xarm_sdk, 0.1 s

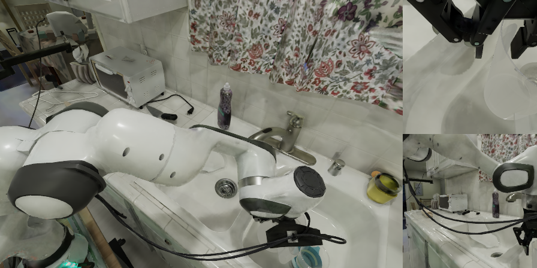R 549 -455 -8, 14 11 -98, 72 -69 2, 40. Camera 187 -490 687, 51 50 -70, 70 -72 0
arm.set_servo_cartesian([548.8, -454.6, -8.3, 178.8, -10.1, 46.7])
arm.set_gripper_position(388)

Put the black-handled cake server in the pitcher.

arm.set_servo_cartesian([549.3, -455.7, -6.4, 178.9, -10.0, 46.5])
arm.set_gripper_position(384)
